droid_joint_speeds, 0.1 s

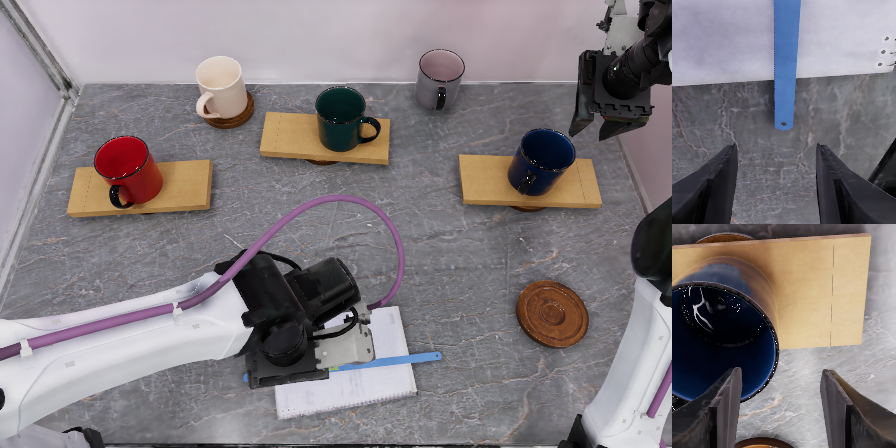R joints -12 130 134 -71 -2 -5, 487 -397 163, 38 -4 -92, -11 -99 0, 40. L joints -58 95 63 -57 1 25, 147 92 64, 1 -4 -100, -99 -12 -1, 37. Camera 1 -5 718, 49 0 -87, 0 -100 -1

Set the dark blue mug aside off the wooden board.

[0.00, 0.00, 0.00, 0.00, 0.00, 0.00, 0.52, 0.00, -0.02, -0.02, 0.02, 0.01, 0.00, 0.58]
